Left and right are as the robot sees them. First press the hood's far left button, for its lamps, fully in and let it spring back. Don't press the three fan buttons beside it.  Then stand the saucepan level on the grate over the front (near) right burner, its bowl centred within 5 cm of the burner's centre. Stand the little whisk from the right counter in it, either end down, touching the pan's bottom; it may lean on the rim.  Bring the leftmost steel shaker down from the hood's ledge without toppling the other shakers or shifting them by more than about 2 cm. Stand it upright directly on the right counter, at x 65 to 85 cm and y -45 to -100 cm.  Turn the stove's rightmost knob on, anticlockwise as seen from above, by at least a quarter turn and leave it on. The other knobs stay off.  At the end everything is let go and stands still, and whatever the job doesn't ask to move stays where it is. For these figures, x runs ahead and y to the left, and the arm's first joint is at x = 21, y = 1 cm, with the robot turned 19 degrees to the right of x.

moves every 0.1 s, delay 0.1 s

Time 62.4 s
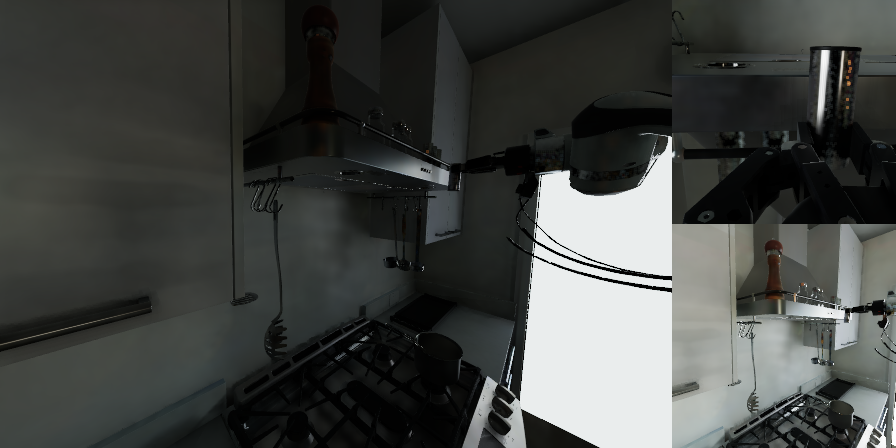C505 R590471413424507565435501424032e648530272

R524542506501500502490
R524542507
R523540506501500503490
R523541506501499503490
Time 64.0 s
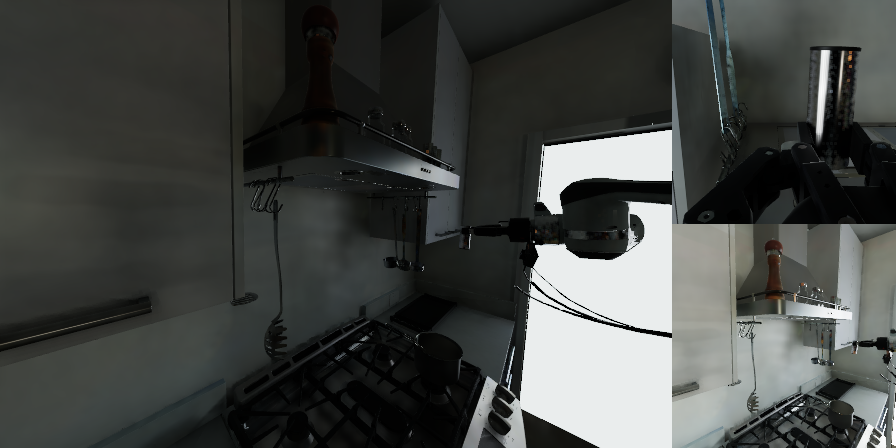C505 R613520432427510568432501427032e655530272

R518539511502499503490
R517537510502498503490
R517538510502498503490
R517538510502498504490
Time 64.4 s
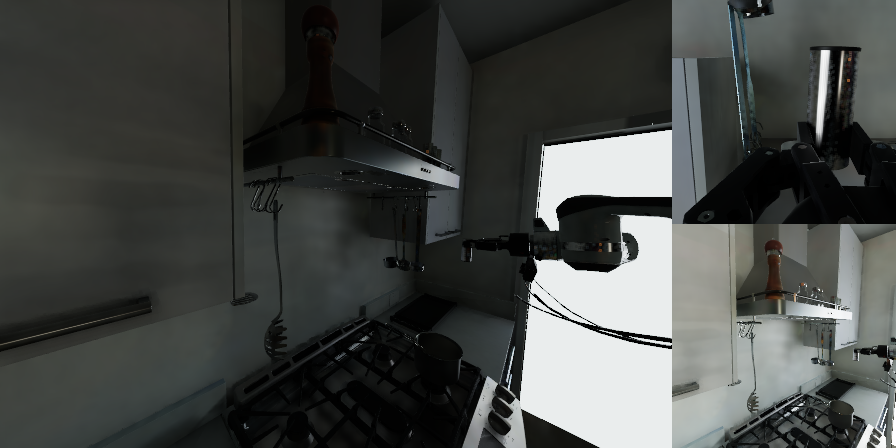C505 R618531437428511569431501428032e656529275

R515537509502498504490
R515537510502498504490
R516537510502497504490
R515535510502497504490
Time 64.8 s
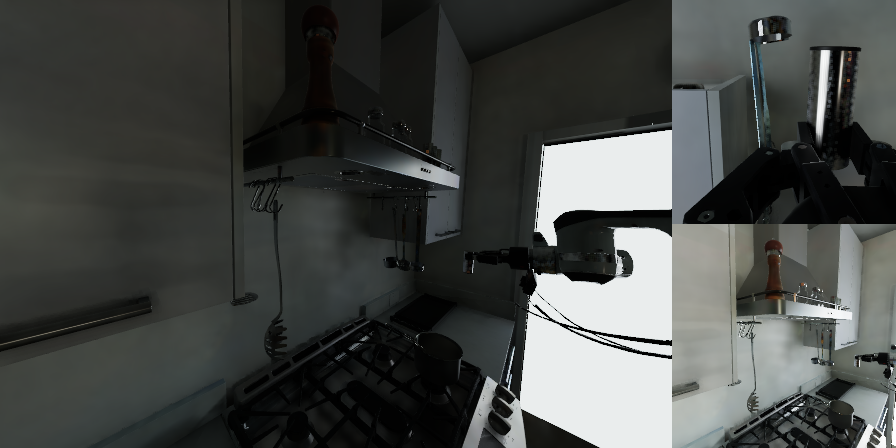C505 R623543441429512569431501428032e657528280

R516536511502498504490
R516537512503498504490
R514535511503499504490
R515536512503499503490
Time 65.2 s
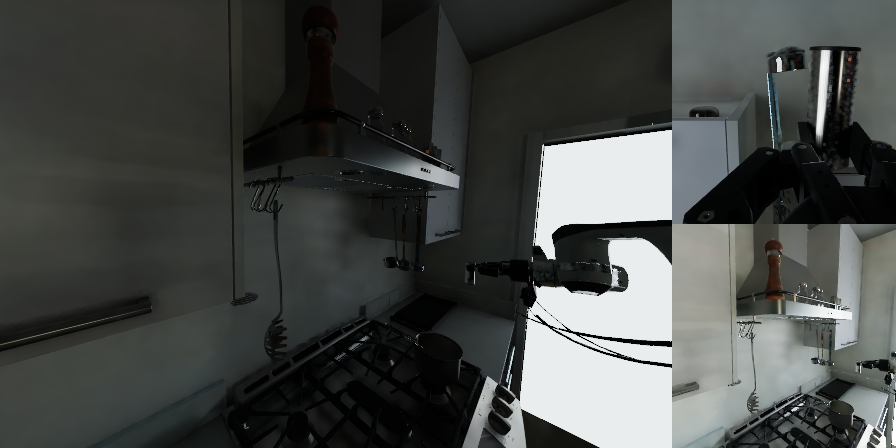C505 R629557447428512569431500428032e657526288

R515536512503499503490
R515533511503499504490
R516534512503499504490
R517535513503499504490
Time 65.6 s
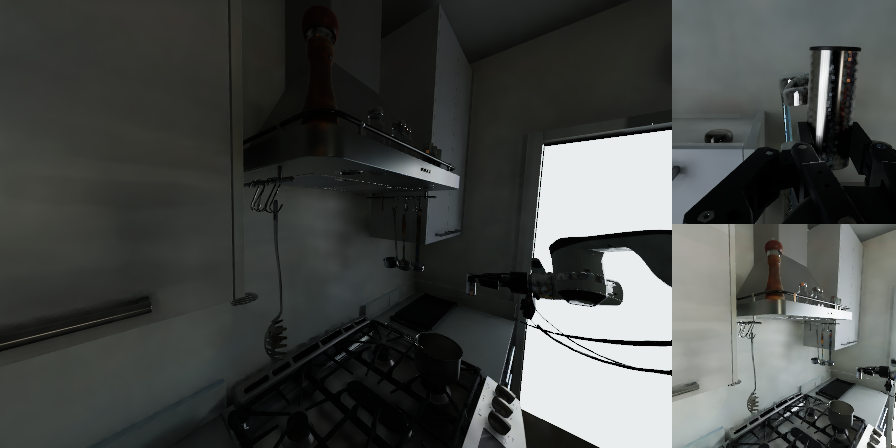C505 R633567451429513569431500428032e658526294

R517533513503499503490
R517533515503500503490
R518533517504500503490
R518529517504500503490
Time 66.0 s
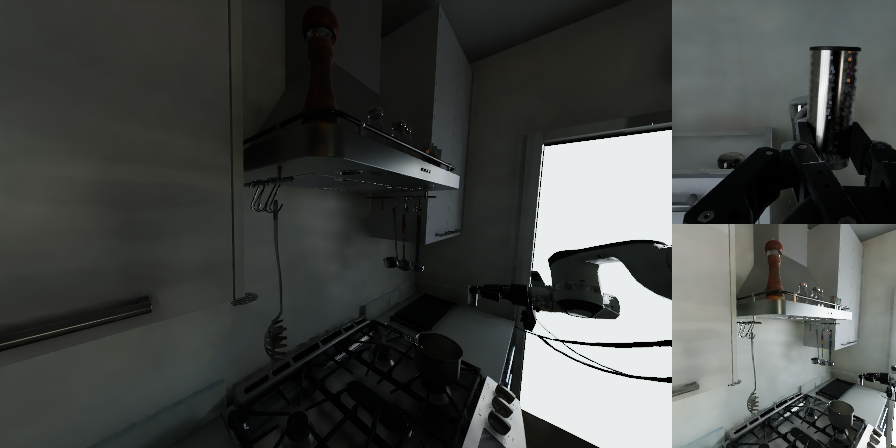C505 R638582455428514568431499428032e658526305

R520530519504500503490
R521531520504501503490
R520529520504501503490
R520531520504501503490
